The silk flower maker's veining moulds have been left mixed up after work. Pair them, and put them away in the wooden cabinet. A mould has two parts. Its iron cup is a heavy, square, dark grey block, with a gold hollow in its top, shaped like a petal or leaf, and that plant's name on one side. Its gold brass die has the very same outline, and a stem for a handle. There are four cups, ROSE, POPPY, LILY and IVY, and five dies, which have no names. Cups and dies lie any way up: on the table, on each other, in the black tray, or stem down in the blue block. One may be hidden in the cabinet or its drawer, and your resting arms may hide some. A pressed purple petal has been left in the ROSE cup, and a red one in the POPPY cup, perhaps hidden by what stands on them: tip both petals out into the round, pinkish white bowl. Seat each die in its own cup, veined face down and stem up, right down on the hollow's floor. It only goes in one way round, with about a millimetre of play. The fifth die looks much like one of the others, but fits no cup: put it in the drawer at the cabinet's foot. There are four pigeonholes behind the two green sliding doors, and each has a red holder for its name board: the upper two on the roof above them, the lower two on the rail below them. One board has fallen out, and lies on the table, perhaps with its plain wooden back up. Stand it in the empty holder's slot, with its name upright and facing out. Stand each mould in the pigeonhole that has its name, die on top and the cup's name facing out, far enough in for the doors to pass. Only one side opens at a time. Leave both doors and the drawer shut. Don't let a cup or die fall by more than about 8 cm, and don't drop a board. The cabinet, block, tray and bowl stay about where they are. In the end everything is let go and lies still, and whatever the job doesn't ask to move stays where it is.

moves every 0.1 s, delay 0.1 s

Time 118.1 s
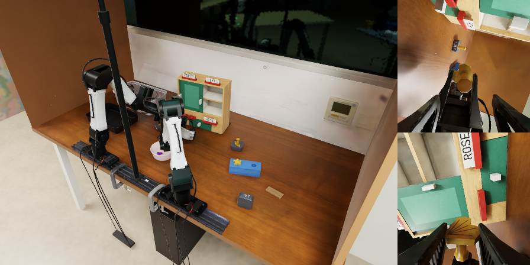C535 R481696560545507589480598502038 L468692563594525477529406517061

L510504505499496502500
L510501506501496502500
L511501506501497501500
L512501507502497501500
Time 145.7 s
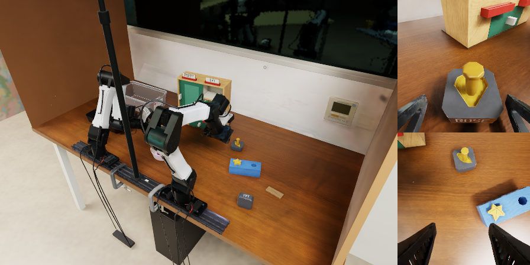C535 R524687505529586541582500443065 L441720586584536541544501410091

L502502497
L501502497
L501502498
L501501498
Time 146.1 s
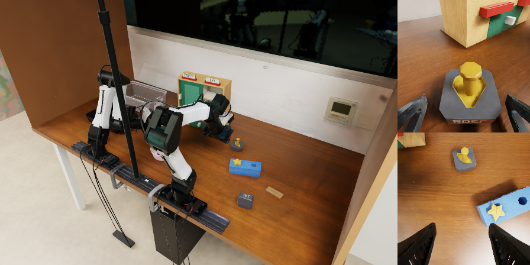C535 R524687505529586541582500443065 L441721586584536540543500410091

hold
hold
hold
R502502496498499501500 L500500500501500499460
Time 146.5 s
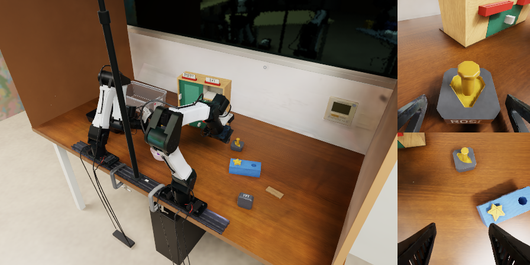C535 R524687505529586541582500443065 L442721585584536540543500410091

R503504491496498503500 L500500500501500499460
R507506483492497505506 L499502499499501500460
R510507480490496506506 L498502500499500501460
R515505477488494506508 L498502500499500501460
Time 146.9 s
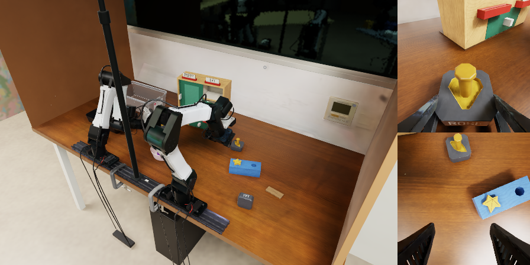C535 R525690499525591534581499442069 L442720585585535540542501409060

R520500475489493505506 L498502500500500501460
R519498481491492503500
R519499480491491503506
R520500476489491505506
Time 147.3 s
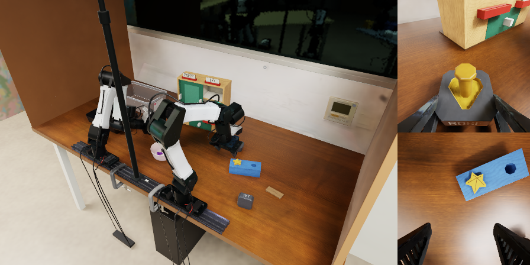C535 R529693488516597520582498443078 L442720585585535540542501409060

R522500476489492504500
R524501474489491504506 L500493500
R524502470487491504506 L501486500
R523502472487492504500 L501483501
